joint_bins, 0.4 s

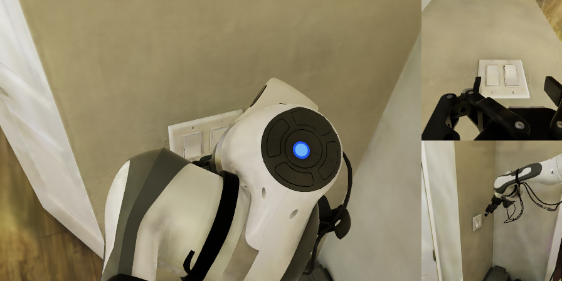R joints 10 -17 -8 -128 16 137 -36, 570 56 419, 44 25 -86, -49 87 0, 87. Camera 158 -9 1099, 55 11 -83, 22 -98 1

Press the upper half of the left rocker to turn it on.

128 128 128 128 128 128 128 254
